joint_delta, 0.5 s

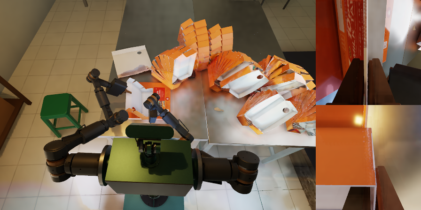R joints 148 -132 58 51 9 -108 -41, 411 38 50, -1 14 -99, -100 -9 0, 2. L joints -149 -121 54 -83 -6 121 -6, 550 195 157, 8 -78 -63, 6 -62 78, 2. Camera -153 -34 1195, 51 2 -86, 4 -100 0

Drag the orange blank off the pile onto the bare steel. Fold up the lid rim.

R500500500500500500500498 L522482617499593495462498
